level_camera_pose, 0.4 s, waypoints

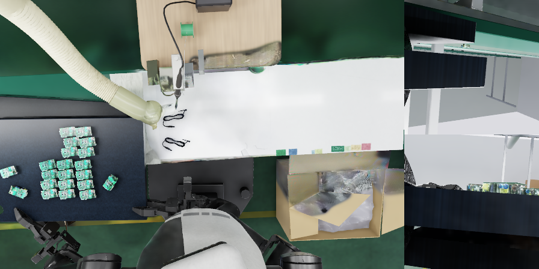R -250 1107 -463, -100 1 5, 1 100 10, 30. L -696 1105 -466, -67 -6 74, -1 -100 -9, 30. Camera 1176, 0 99 -16, 100 0 0
R437777134400501505501600510030 L326776134433494574499400491030

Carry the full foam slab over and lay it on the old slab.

R434775131400500503500600509000 L321775132430494571500400491000
